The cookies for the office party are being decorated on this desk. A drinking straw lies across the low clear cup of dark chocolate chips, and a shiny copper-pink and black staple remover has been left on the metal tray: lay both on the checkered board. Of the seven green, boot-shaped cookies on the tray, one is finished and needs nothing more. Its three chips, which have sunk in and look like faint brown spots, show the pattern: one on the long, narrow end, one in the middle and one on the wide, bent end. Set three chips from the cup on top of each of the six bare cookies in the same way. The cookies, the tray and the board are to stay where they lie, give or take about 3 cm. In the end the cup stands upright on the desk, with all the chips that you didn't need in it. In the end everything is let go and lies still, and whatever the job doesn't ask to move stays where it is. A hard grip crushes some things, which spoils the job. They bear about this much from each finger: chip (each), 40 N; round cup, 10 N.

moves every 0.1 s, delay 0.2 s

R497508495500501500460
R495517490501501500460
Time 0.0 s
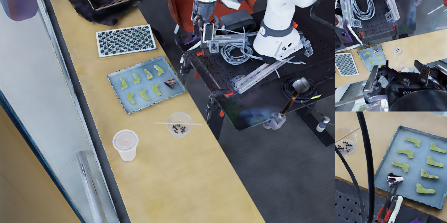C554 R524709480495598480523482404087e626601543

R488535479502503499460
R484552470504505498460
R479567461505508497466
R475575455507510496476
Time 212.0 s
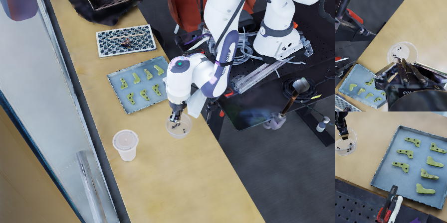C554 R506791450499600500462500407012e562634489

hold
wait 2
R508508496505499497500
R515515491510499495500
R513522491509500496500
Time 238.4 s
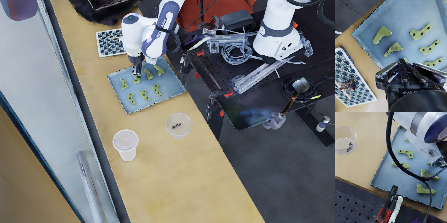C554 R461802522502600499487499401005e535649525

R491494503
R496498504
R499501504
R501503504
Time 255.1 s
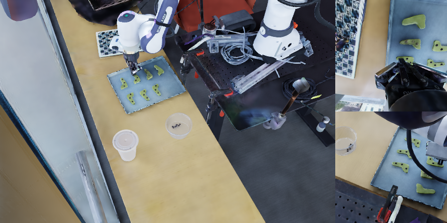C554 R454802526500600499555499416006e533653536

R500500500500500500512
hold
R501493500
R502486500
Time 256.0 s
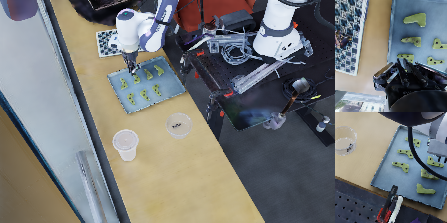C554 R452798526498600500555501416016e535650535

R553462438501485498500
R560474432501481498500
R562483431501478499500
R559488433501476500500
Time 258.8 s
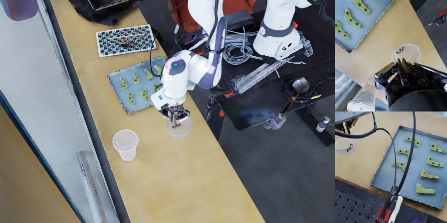C554 R501790448500600500596500471012e550636502

hold
hold
R505507501503500510506
R508513502506500520506
R510519500506500518496
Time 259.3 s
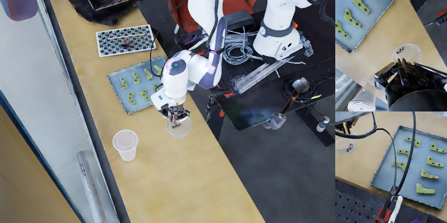C554 R501791448498600500596502471014e552637499

R512521497504500511492
R503521497501500504495
R492523504
R484519507
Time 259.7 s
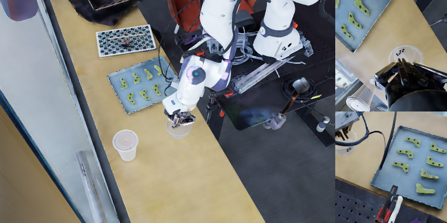C554 R505797447483598505594518472010e558639488

R483516506
R487511501
R491507498
R494504497
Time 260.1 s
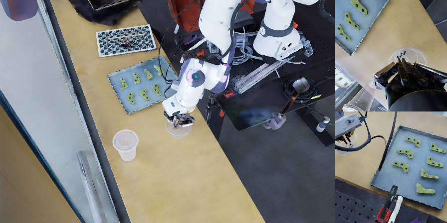C554 R503801450483598505594518471010e557642486

R495503497
R496504498
R497505499
R498506499
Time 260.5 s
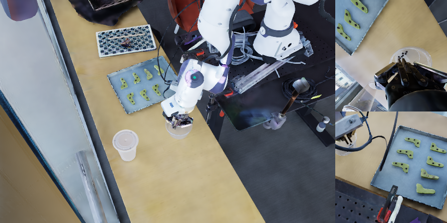C554 R502801449482598505594518471010e557643486

R499506500
R499505499
R499504499
R499503499
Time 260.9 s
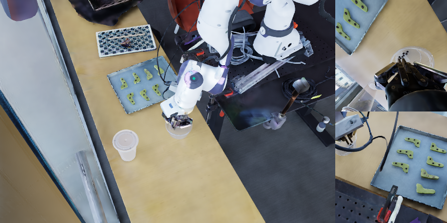C554 R501803449483598505594518471010e556644486

R500502499
R500503499
R500504499
R500505499
R500505499
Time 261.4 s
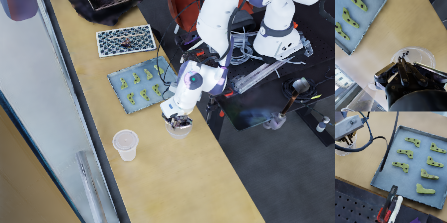C554 R501803449483598505594518471010e556645485

R500505499
R500504499
R500503499
R500502499
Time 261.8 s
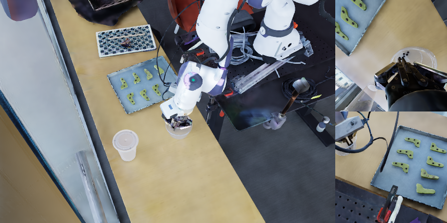C554 R501805449483598505594518471010e556646485

R501502499500500500490
R501502500500500500490
R501502500500500500493
R501502500500500500495
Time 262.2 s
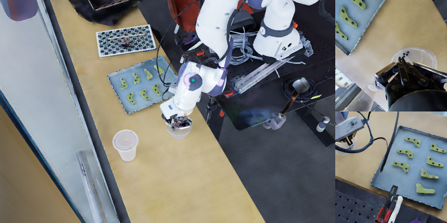C554 R501805449483598505594518471006e556646485

R501502500500500500495
R501502500500500500495
R501502500
hold
hold
hold
hold
R501501500
hold
R501500500
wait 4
R502493500
R504486500
R505474500
R505461500
R504441511
R502423524
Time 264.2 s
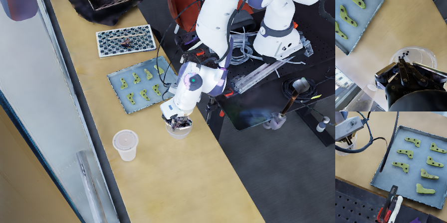C554 R501804448483598504594518471006e556644486

R497431555502497498495
R494446581502494496495
R492465599502490493495
R492478605501488492495
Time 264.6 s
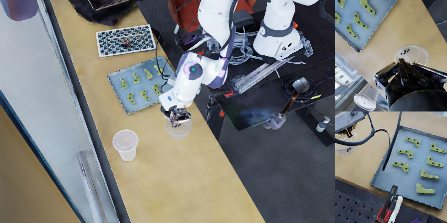C554 R498791455482598503595518473006e556636495

R491484600499485491495
R491485595498483491495
R490484591498482492495
R488484590499482492495
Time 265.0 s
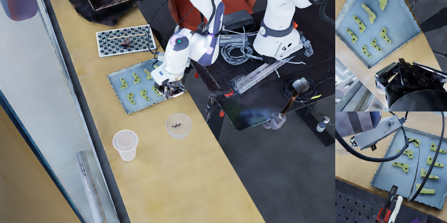C554 R494790486491600502598509485006e550631516

R489487590500484493495
R489491589501486493495
R491504575502490495495
R491517560502494497495
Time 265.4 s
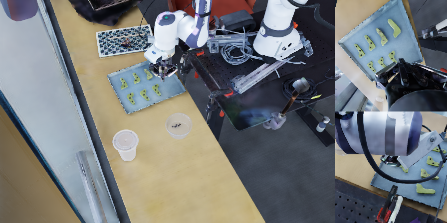C554 R489790514497600498600503500006e546631538

R494524534501496498495
R496526516501497498495
R495519505
R494511503
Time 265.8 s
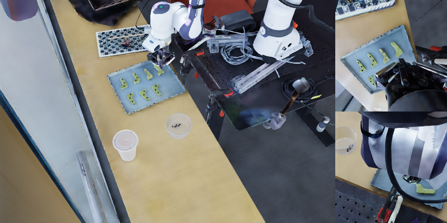C554 R488797528501600499600499503006e544635548

R493502505502498501495
R493496506502498502495
R493492507502498502495
R494491507502498501495
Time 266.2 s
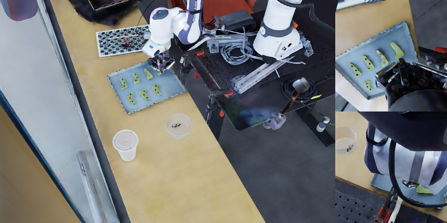C554 R488802527502600498600498504006e541640548

R495492507
R496494507
R497496506
R499497505
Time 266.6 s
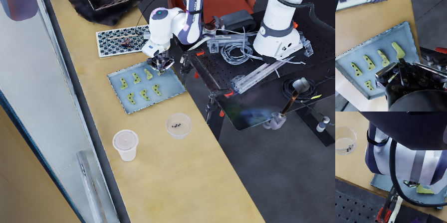C554 R487802528501600498600499505006e541640548

R500498503
R500498503
R500498503
R500498503
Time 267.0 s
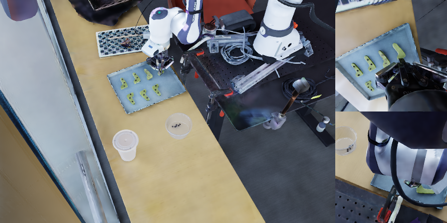C554 R487802528501600499600499505006e541640548

R500499502
R500500502
R499501502
R499502501
R499502501
R499502501
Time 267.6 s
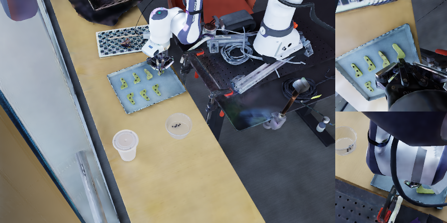C554 R487802529501600499600499506006e540640547

hold
hold
hold
hold
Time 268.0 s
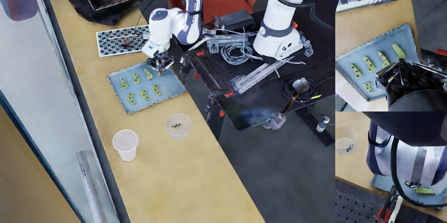C554 R486802529501600499600499506006e540641547

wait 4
R501500500500500500515
R501500500500500500515
R500500500500500500513
hold
R501493500
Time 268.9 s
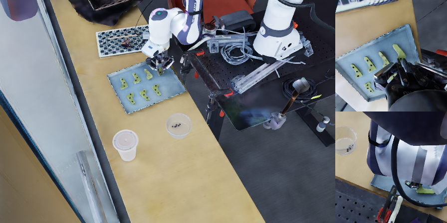C554 R486802529501600500600499506021e540641547

R502486500
R502476499
R503467498
R508457485500511500491
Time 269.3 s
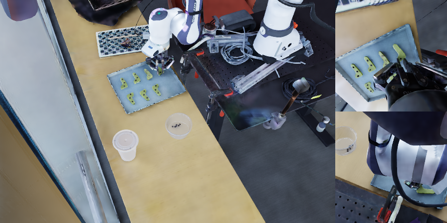C554 R486802529500600500600500506020e541640547

R515449475500521499491
R520454464501534498494
R524462457501543497500
R525473456501548496500
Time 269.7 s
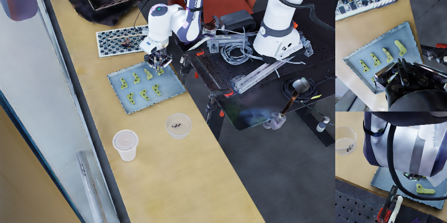C554 R484793523498600498600502491011e544634543

R524481459501550496500
R522487466502551497500
R520490470502552497500
R518491472502552497500
